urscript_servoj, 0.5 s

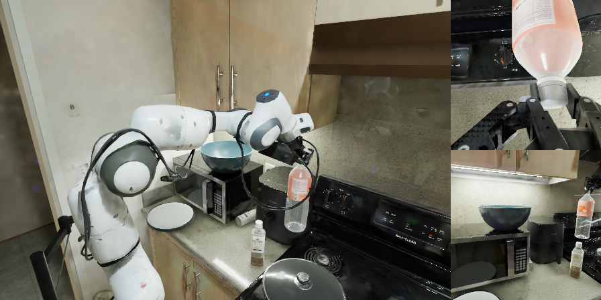R joints -12 -12 -5 -113 7 140 -10, 622 -178 502, 63 -11 -77, 18 98 1, 32. Camera -232 -530 858, 71 61 -33, 65 -76 0
servoj([-0.2118, -0.2096, -0.0859, -1.9701, 0.1203, 2.4498, -0.1671])
rq_move(162)

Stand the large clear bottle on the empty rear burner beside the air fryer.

servoj([-0.2361, -0.0406, -0.1365, -1.8895, 0.1708, 2.5300, -0.2401])
rq_move(255)
